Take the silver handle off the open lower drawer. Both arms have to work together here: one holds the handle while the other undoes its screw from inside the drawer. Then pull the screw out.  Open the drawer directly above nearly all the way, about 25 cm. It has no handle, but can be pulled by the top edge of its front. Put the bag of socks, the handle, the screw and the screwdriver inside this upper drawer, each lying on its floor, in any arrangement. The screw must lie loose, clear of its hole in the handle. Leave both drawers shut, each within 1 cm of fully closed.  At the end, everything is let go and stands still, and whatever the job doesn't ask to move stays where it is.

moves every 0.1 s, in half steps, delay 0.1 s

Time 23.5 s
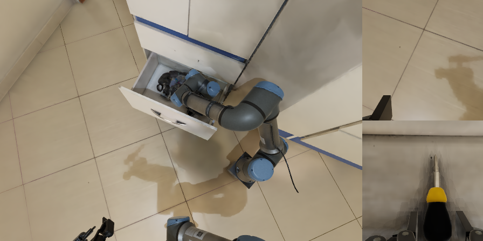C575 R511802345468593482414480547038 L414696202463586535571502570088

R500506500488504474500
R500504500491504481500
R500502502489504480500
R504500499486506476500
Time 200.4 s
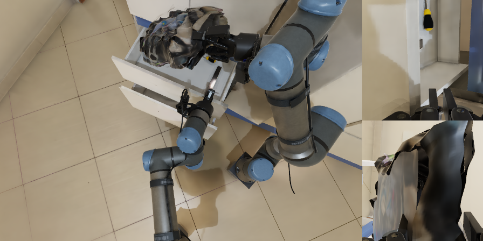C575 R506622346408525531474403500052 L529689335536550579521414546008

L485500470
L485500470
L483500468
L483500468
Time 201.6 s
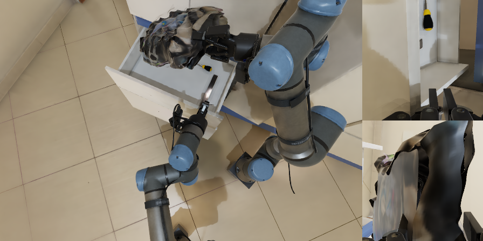C575 R506622346408525531474403500052 L523689322536550579521414546008

L501498506
L504496512
L506494515
L506492513
L506492513
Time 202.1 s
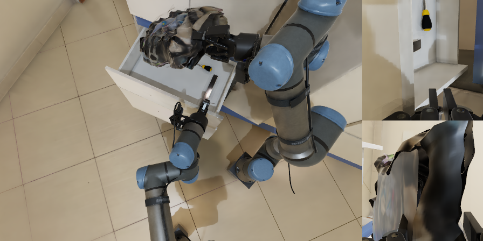C575 R506622346408525531474403500052 L524688324536551579521414546008

L506492511
L506494511
L504494510
L504496510
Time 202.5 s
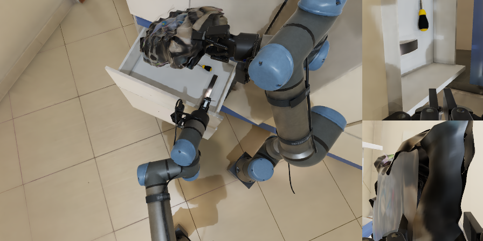C575 R506622346408525531474403500052 L525687326536551579521414546008

L503496508
L503496506
L503496506
L503496506
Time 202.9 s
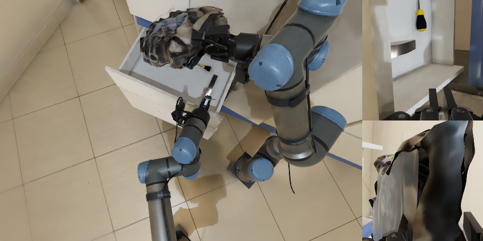C575 R506622346408525531474403500052 L526687327536551579521414546008

L503496506
L501496504
L501496504
L503496506
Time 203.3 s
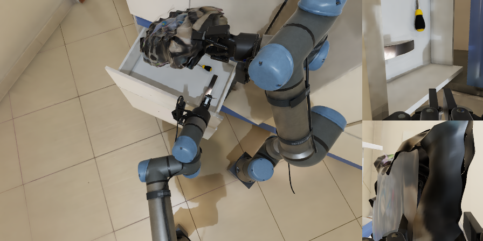C575 R506622346408525531474403500052 L526686328536551579521414546008

L503496506
L503498506
L501498504
L503498504
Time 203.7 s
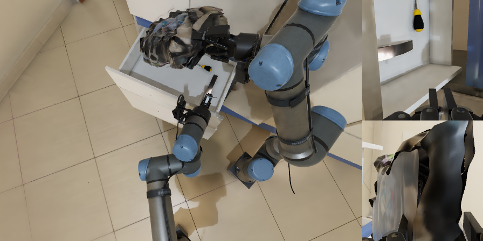C575 R506622346408525531474403500052 L526686329536551579521414546008

L503496504
L503496504
L501496504
hold
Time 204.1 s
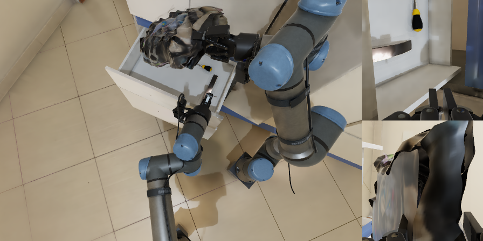C575 R506622346408525531474403500052 L527686330536551579521414546008

hold
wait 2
L502502514496498503493
L507506541487494510493
L510512563480490517493
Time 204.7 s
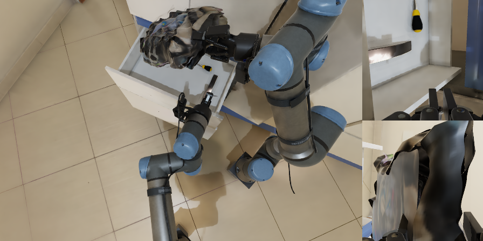C575 R506622346408525531474403500052 L527686333534553578522415549008

L511512557482492517493
L507508529491496509493
L503504508
hold
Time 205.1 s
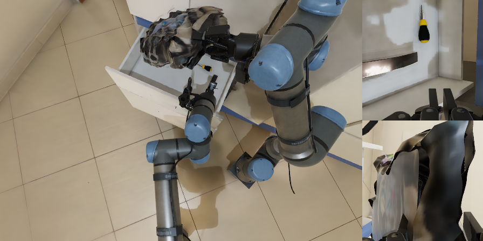C575 R506622346408525531474403500052 L529688340527561574526421556008

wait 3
L497508509496500501493
L489532534487498506493
L480570568476494512493
L474604589467494519493
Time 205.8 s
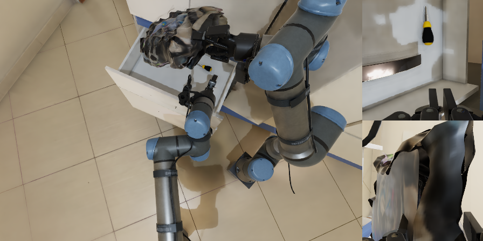C575 R506622346408525531474403500052 L527693345523567570528426562008

L470630594461494522493
L471638586459496525493
L476636569463496524493
L481614548469500521493
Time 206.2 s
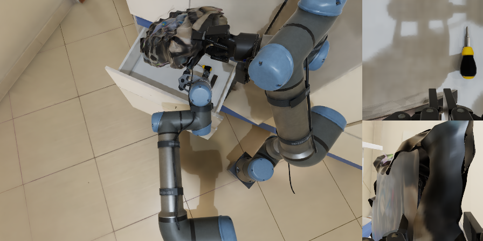C575 R506622346408525531474403500052 L522717361510585552535449578008

L488576526480500513493
L494534511489500506493
L500510502
hold
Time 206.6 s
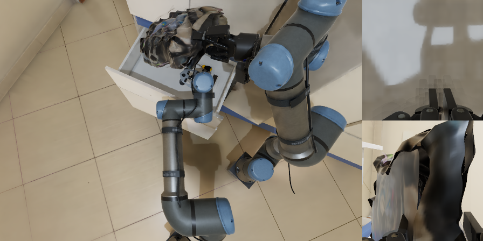C575 R506622346408525531474403500052 L520726364505590543538458583008

hold
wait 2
L500506502
L500510502
L500514500
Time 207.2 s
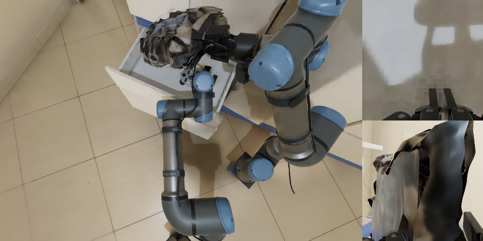C575 R506622346408525531474403500052 L520727364505590543538458583008

L500516500
L500510500
hold
L500498500500500500517
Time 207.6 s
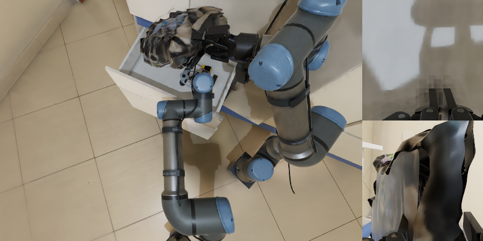C575 R506622346408525531474403500052 L520729364505590543538458583008

L500494500500500500517
L500494500500500500517
L500496500502500500506
L497488496
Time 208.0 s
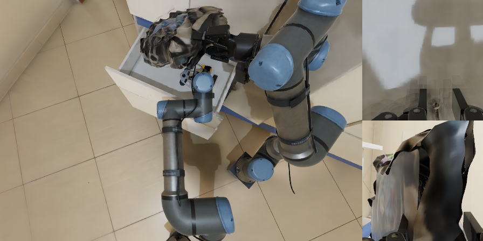C575 R506622346408525531474403500052 L520728364505590543538458583025

L494476491
L494464487
L492462487
L494462489
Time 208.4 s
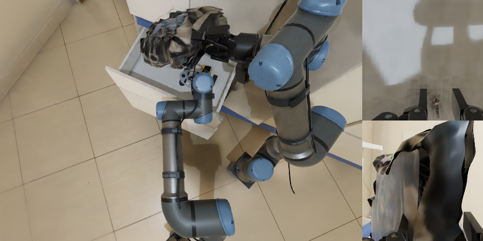C575 R506622346408525531474403500052 L520725363505590544538458583025

L492462489
L494466491
L495478495
L497488496
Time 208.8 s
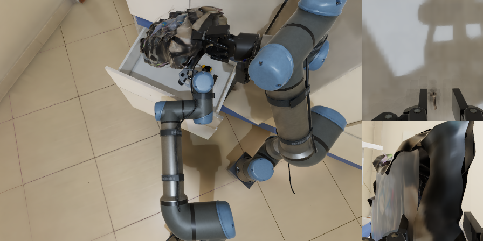C575 R506622346408525531474403500052 L519720361505590544538458582025

L498492498
L498492498
L498494500
L498494500
L498496500
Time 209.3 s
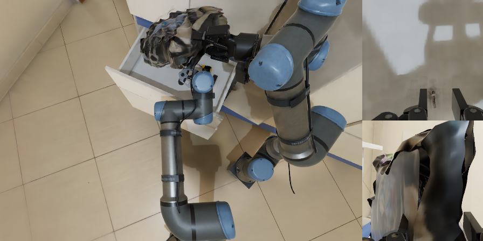C575 R506622346408525531474403500052 L519719361505590544538458582025

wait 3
L500498500
L500492502503498495500
L499484506509496491500
L500474510514492484500
L498468511519492481500
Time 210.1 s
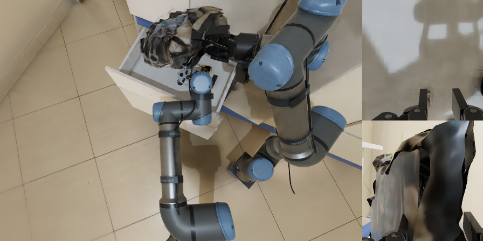C575 R506622346408525531474403500052 L519716362508587548534452581025

L498458511523490476500
L497448507526490474500
L498440500530488469500
L499432492531490467500
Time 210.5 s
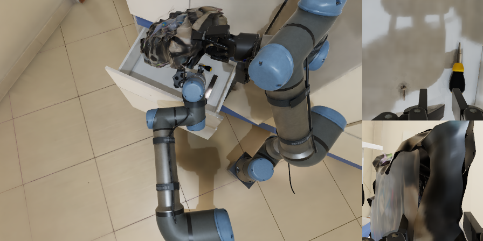C575 R506622346408525531474403500052 L518707363518576562519435573025

L499426482533492464500
L500420472533496464500
L501416457535498464500
L503414443535502464500
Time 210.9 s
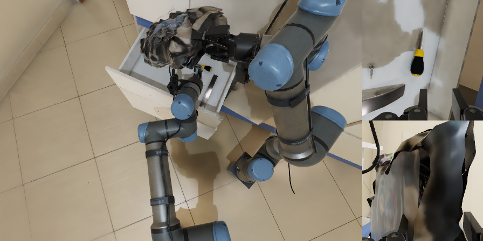C575 R506622346408525531474403500052 L518692359531555578500418558025

L507418428533504464500
L511422413531508467500
L517428400532510471500
L519436390530512475500
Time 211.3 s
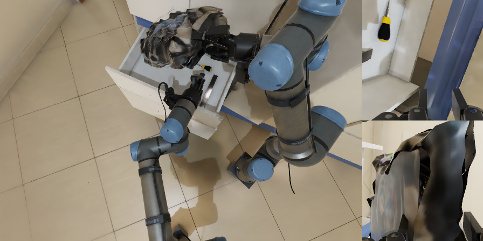C575 R506622346408525531474403500052 L520677344543530585484410540025

L524448383527514478500
L528458380523516480500
L530468380522516482500
L530478382520516487500
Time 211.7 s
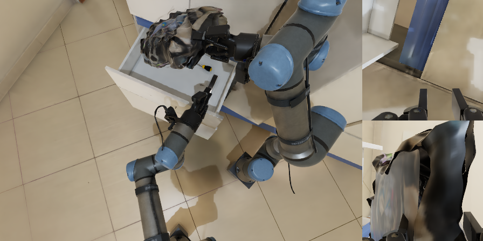C575 R506622346408525531474403500052 L525668322554509584475407527025

L531488388517516489500
L530494398513516494500
L526500411509514494500
L523504428508510497500
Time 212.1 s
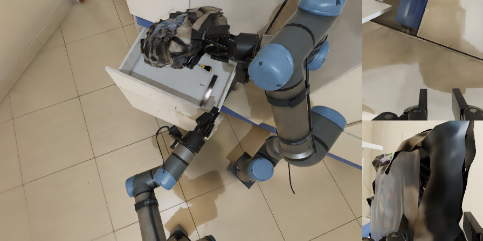C575 R506622346408525531474403500052 L530666302562498578472406520025

L518506447506508497500
L511504468
L504504487
L502502498
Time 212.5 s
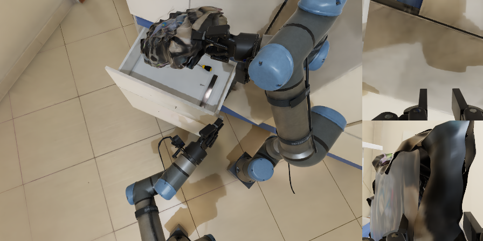C575 R506622346408525531474403500052 L533666295565496576472406519025

L500504500
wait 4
L486520514502498502500
L453568548506492509500
L408638585511482517500
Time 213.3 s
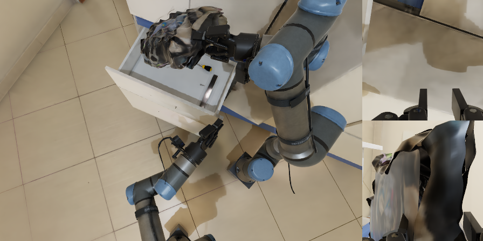C575 R506622346408525531474403500052 L531669297565495576473405517025

L371700605514476524500
L352742600515472528500
L351758580513472530500
L368746551511472529500
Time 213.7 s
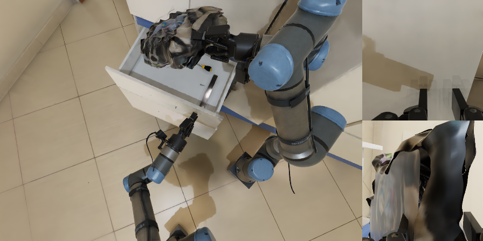C575 R506622346408525531474403500052 L505711315551498586488401505025

L397702526508478525500
L436632508505486517500
L472560502501494508500
L492516499
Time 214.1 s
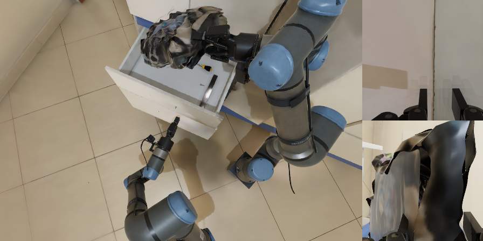C575 R506622346408525531474403500052 L491738319542500591500400500025

hold
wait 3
R494508503
R478526516500498502490
R457556533499498504490
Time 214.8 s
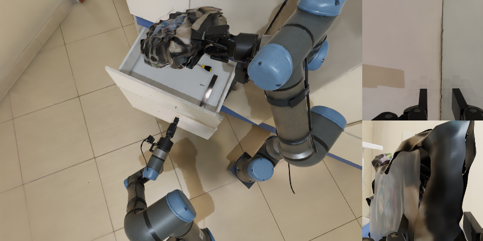C575 R506623346408525531474403500052 L491739319542500591500400501025

R439584548495496505490
R430612554493496505490
R428634556493496505490
R433654551493496505490
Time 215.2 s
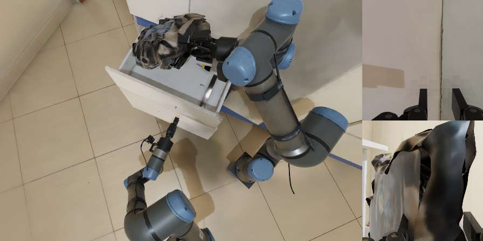C575 R494639355407523529477403503052 L491738319542500591500400500025

R447654539493496505490
R462652526493496505490
R474634516495496505490
R485606510495498505490
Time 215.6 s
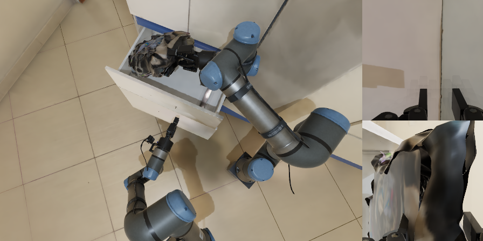C575 R484671362405521525480402507052 L491738319542500591500400500025

R492566503
R498528500
R500504500
hold
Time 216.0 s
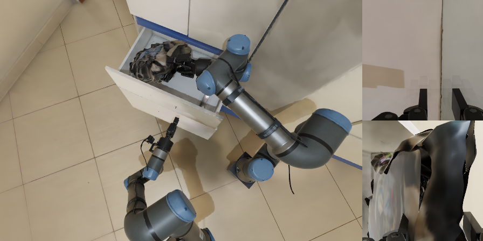C575 R483679363405520524481402508052 L491738319542500591500400500025

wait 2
R500510500
R500522500
R502534500
R502524500
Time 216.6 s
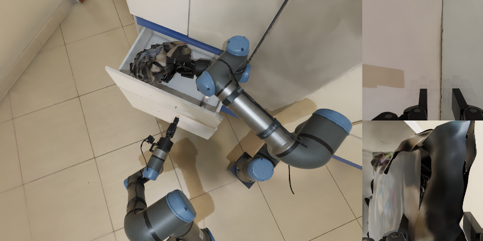C575 R483682363405520524481402508052 L491738319542500591500400500025

R506524497
R509524494
R511532494
R511528494
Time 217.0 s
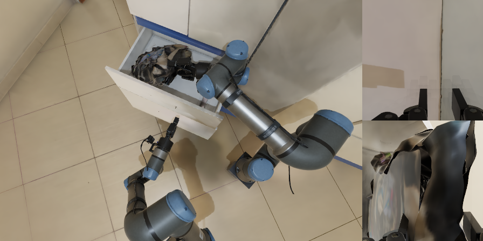C575 R484687362405520524482402508052 L491738319542500591500400500025

R511530494
R515530492
R515532492
R515532492
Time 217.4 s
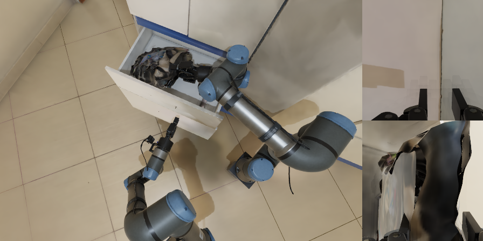C575 R486691361405520524482402508050 L491738319542500591500400500025

R513530494
R515530494
R515532494
R515532492
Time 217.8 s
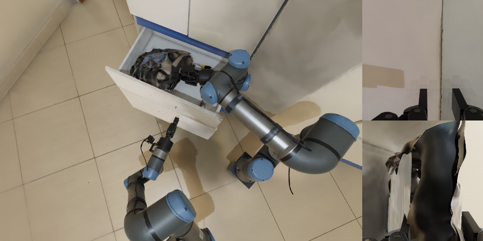C575 R489697360405520524482402508049 L491738319542500591500400500025

R515532492
R515530492
R515532494
R515532494
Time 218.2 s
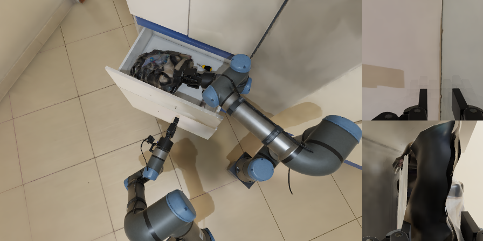C575 R492702359405520524482402508047 L491738319542500591500400500025

R501520496501498494527
R488506500502498488527
R480506503499504480540
R486516502496510474534
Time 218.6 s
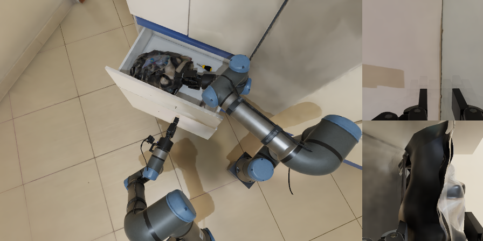C575 R491704359406525524476403507065 L491738319542500591500400500025

R494528501494510477522
R500534500495508481511
R504538499495506483500
R504528497496506486500
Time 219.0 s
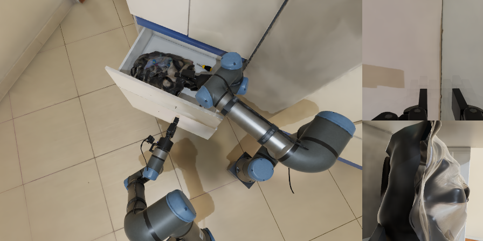C575 R490709359412538529464408512088 L491738319542500591500400500025

R502528498496502488500
R504532497496500490500
R504538497496500486500
R504532497496500488500
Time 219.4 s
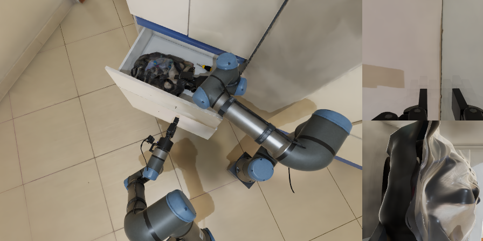C575 R491714358416545529457411514088 L491738319542500591500400500025

R506532497496500486500
R509532494494500485500
R509532494494500485500
R517522491493500481500
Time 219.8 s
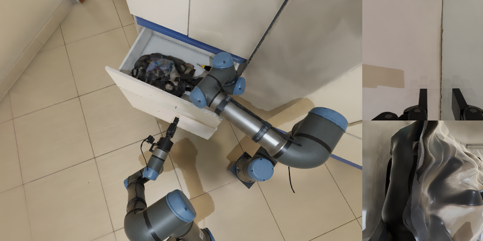C575 R492719357420553527450415518088 L491738319542500591500400500025

R524514488493500479500
R530508485492500475500
R522510488493500481500
R522504488496500485500
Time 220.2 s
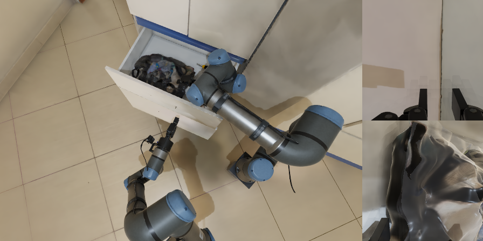C575 R497721356427563525440423521088 L491738319542500591500400500025

R524500488496500486500
R530498485496500486500
R526496488496500486500
R522490488497500492500
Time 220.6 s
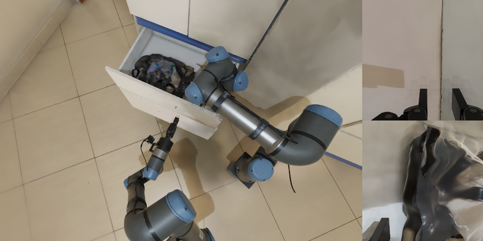C575 R502721353433571523433429523088 L491738319542500591500400500025

R519480491
R519478491
R521474491
R515482492
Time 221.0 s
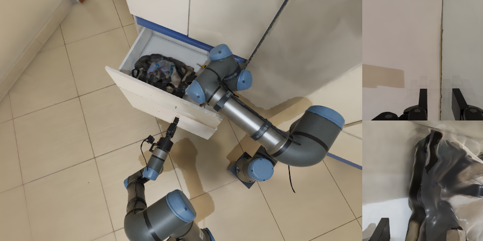C575 R505717352434572523432430523088 L491738319542500591500400500025

R511478494
R508476497
R508468497
R507470495
